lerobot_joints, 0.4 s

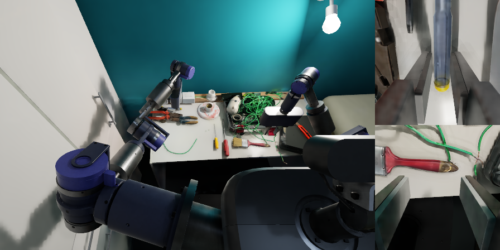R joints 141 -79 -111 -92 35 133 47, 417 -192 124, 0 0 -100, 0 -100 0, 40. L joints 30 87 -61 -42 -27 97 -116, 658 275 20, 1 1 -100, 99 -10 1, 14. Camera -99 214 943, 56 0 -83, 0 -100 0
{"right_j1.pos": 140.7, "right_j2.pos": -78.7, "right_j3.pos": -110.7, "right_j4.pos": -92.0, "right_j5.pos": 35.0, "right_j6.pos": 133.2, "right_j7.pos": 46.9, "right_grip.pos": 45, "left_j1.pos": 29.9, "left_j2.pos": 86.9, "left_j3.pos": -61.5, "left_j4.pos": -42.1, "left_j5.pos": -27.4, "left_j6.pos": 96.6, "left_j7.pos": -116.3, "left_grip.pos": 16}

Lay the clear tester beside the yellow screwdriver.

{"right_j1.pos": 140.7, "right_j2.pos": -78.4, "right_j3.pos": -110.4, "right_j4.pos": -92.0, "right_j5.pos": 35.2, "right_j6.pos": 133.0, "right_j7.pos": 46.6, "right_grip.pos": 43, "left_j1.pos": 28.3, "left_j2.pos": 90.3, "left_j3.pos": -60.6, "left_j4.pos": -40.3, "left_j5.pos": -27.5, "left_j6.pos": 96.5, "left_j7.pos": -118.8, "left_grip.pos": 0}
